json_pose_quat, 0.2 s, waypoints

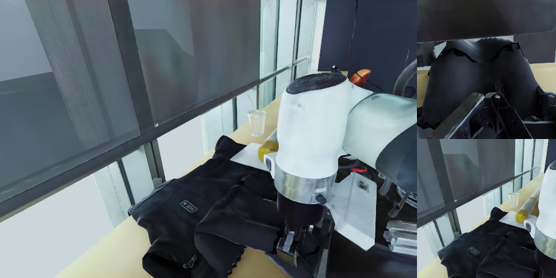R 384 272 49, 0 -1 -100, 3 100 -1, 36. Camera 341 578 444, 54 -73 -41, -82 -56 -9
{"arm": {"position": [0.384, 0.272, 0.049], "rotation": [0.001, -0.013, -1.000, 0.003], "gripper": 0.036}}

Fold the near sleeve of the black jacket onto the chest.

{"arm": {"position": [0.385, 0.267, 0.059], "rotation": [0.002, 0.001, -1.000, 0.000], "gripper": 0.000}}
